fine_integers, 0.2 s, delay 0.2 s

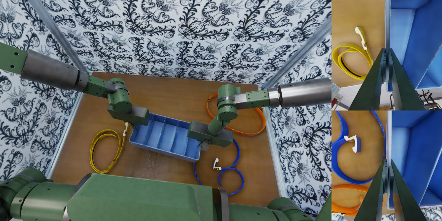R 256 -172 148, -5 7 -100, 16 99 6, 3. L 305 131 151, -10 -6 -99, -16 -98 7, 4. Camera 65 -34 829, 44 4 -90, 10 -99 0
25582,-17172,14800,-2469,-30712,-979,347,30463,13085,15092,30635,-2499,-1410,425

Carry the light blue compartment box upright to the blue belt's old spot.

23492,-16719,13730,-2364,-30722,-983,0,28183,13473,14041,30638,-2410,-1406,0
